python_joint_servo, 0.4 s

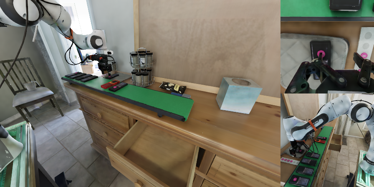R joints 17 39 8 -84 -6 123 14, 660 289 34, 0 0 -100, -24 97 0, 80. Camera 250 -611 335, 59 66 -47, 73 -68 -4
arm.servo_j([0.303, 0.681, 0.138, -1.460, -0.112, 2.139, 0.244])
arm.gripper.move(0.080)

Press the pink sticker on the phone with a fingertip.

arm.servo_j([0.302, 0.683, 0.140, -1.483, -0.113, 2.163, 0.245])
